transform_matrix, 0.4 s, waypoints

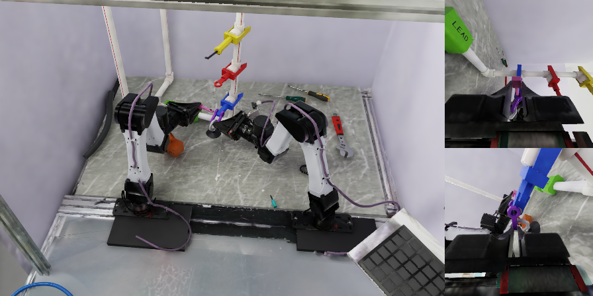R 314 75 138, 57 82 4, 38 -22 -90, 10. L 391 162 151, 89 -45 0, 0 0 100, 19. Camera -740 -45 1165, 67 7 -74, 9 -100 -1
right matrix: 0.728 0.376 0.573 0.314 -0.531 -0.219 0.819 0.075 0.433 -0.901 0.040 0.138; gripper: 0.010
left matrix: 0.452 -0.002 0.892 0.391 0.892 0.000 -0.452 0.162 0.001 1.000 0.002 0.151; gripper: 0.019

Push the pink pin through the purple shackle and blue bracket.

right matrix: 0.737 0.392 0.551 0.314 -0.523 -0.187 0.832 0.074 0.429 -0.901 0.067 0.132; gripper: 0.000
left matrix: 0.453 -0.003 0.891 0.391 0.891 0.000 -0.453 0.162 0.001 1.000 0.003 0.151; gripper: 0.000
